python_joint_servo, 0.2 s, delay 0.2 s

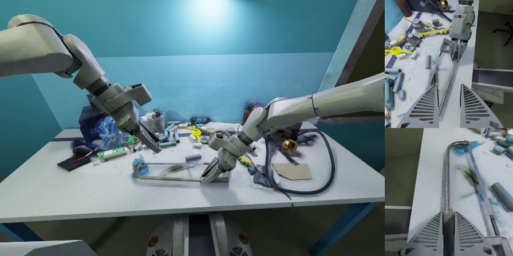R joints 12 -47 -126 -99 63 -18 35, 214 -27 34, -4 57 -82, 99 -8 -10, 25. L joints 2 76 70 -126 -45 61 -60, 208 153 232, 12 -46 -88, -97 -25 0, 52. Base. Camera -233 27 577, 84 -1 -54, -2 -100 -1
right.servo_j([0.215, -0.827, -2.192, -1.729, 1.100, -0.319, 0.605])
right.gripper.move(0.025)
left.servo_j([0.037, 1.326, 1.214, -2.199, -0.777, 1.063, -1.052])
left.gripper.move(0.052)
base.move(0.000, 0.000, 0.000)

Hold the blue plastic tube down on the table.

right.servo_j([0.200, -0.820, -2.193, -1.715, 1.096, -0.307, 0.603])
right.gripper.move(0.000)
left.servo_j([0.031, 1.326, 1.224, -2.198, -0.781, 1.063, -1.049])
left.gripper.move(0.054)
